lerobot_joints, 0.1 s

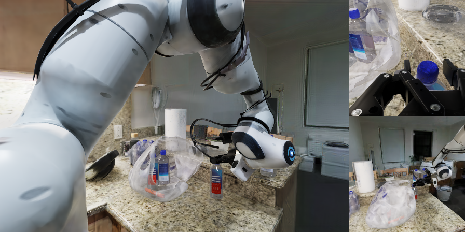R joints -27 31 13 -113 84 118 41, 670 29 180, 46 83 -33, 87 -49 -1, 51. Camera -67 -265 435, 81 59 -7, 59 -81 -1
{"j1.pos": -27.2, "j2.pos": 30.9, "j3.pos": 12.7, "j4.pos": -112.5, "j5.pos": 84.1, "j6.pos": 117.7, "j7.pos": 41.3, "grip.pos": 57}

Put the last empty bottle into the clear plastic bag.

{"j1.pos": -26.6, "j2.pos": 31.1, "j3.pos": 12.7, "j4.pos": -112.8, "j5.pos": 85.6, "j6.pos": 118.8, "j7.pos": 40.2, "grip.pos": 12}
